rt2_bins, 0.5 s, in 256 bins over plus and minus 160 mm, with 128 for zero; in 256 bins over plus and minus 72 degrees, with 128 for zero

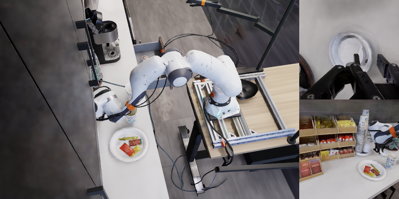R 711 -76 44, -8 -47 -88, 12 87 -48, 35. Camera 563 839 1484, -9 -55 -83, -99 16 0

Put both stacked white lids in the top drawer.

0 128 127 119 128 128 128 154
